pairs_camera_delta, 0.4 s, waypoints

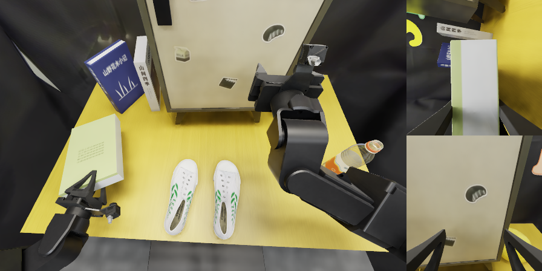R 156 -137 379, 4 -83 56, 100 5 -1, 75. L -298 119 507, 9 -76 64, 15 65 75, 38. Base. Camera 651, 1 -50 -87

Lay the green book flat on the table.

R: position x=-1 y=+0 z=+0 rotation rx=+0.0 ry=+0.0 rz=-0.1 grip=+1 | L: position x=+2 y=+38 z=+32 rotation rx=+1.0 ry=-1.5 rz=+4.1 grip=-38
